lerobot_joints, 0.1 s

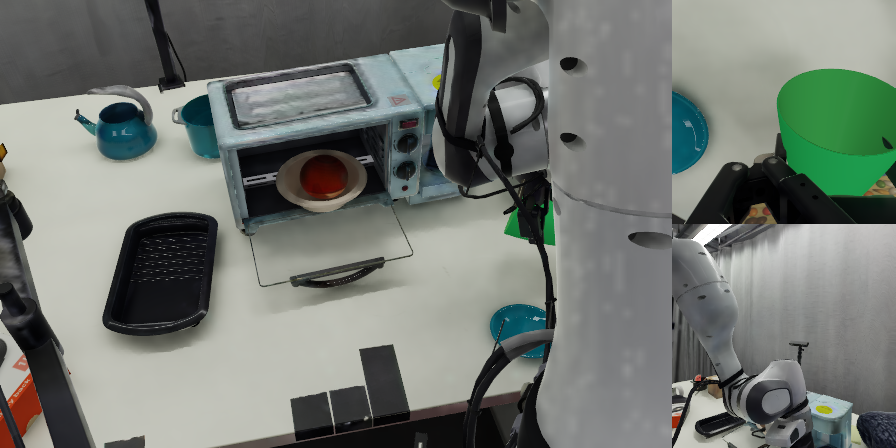R joints 18 22 -34 -136 -5 160 117, 501 -187 83, 3 -25 -97, 82 -55 17, 68. Camera -109 197 722, 72 -9 -69, -15 -99 -4
{"j1.pos": 18.3, "j2.pos": 22.1, "j3.pos": -33.9, "j4.pos": -135.8, "j5.pos": -4.8, "j6.pos": 159.9, "j7.pos": 116.7, "grip.pos": 77}

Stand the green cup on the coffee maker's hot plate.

{"j1.pos": 24.0, "j2.pos": 10.1, "j3.pos": -40.5, "j4.pos": -137.1, "j5.pos": -13.2, "j6.pos": 150.5, "j7.pos": 120.9, "grip.pos": 31}
